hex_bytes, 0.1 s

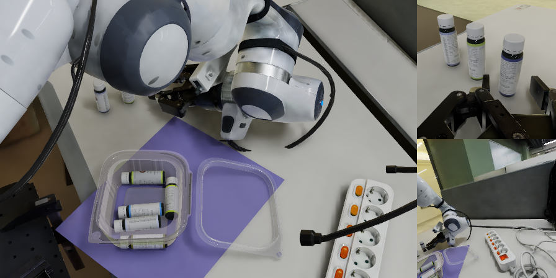R -102 837 815, -86 30 41, 43 2 90, 48. Camera 864, 0 78 63, 100 0 0

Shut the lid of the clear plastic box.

83B80476A7FA7F87F96D8
